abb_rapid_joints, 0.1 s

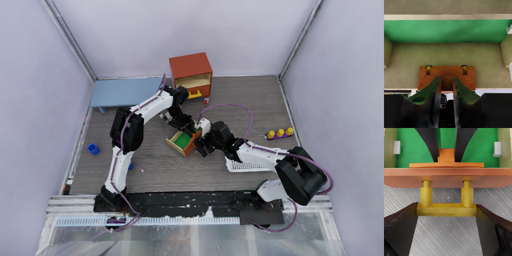R joints 38 78 33 6 -8 -7, 257 -68 70, 50 60 -62, 77 -64 1, 67. L joints -33 130 109 -71 25 -83, 300 -16 82, -26 -33 -91, 77 -63 1, 16. Camera -164 -24 929, 51 0 -86, -1 -100 -1
T_ROB_R: MoveAbsJ [38.5,78.4,32.9,6.5,-8.0,-7.2], vmax, fine, tool0;
T_ROB_R: g_MoveTo 67.5;
T_ROB_L: MoveAbsJ [-33.4,129.7,108.6,-71.2,24.6,-83.4], vmax, fine, tool0;
T_ROB_L: g_MoveTo 15.6;

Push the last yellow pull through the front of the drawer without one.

T_ROB_R: MoveAbsJ [38.8,80.9,33.9,4.8,-7.5,-7.3], vmax, fine, tool0;
T_ROB_R: g_MoveTo 26.3;
T_ROB_L: MoveAbsJ [-33.9,129.7,108.8,-71.4,24.1,-83.5], vmax, fine, tool0;
T_ROB_L: g_MoveTo 0.0;
